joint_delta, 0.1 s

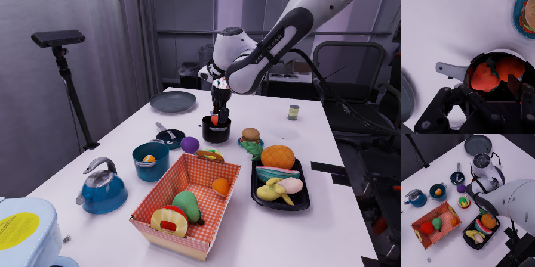R joints -14 48 -9 -90 -10 152 -40, 691 -300 88, 15 -26 -95, -47 83 -30, 68. Camera 505 507 494, 26 -83 -50, -95 -30 -1

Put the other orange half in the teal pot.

R500500500500500500500499
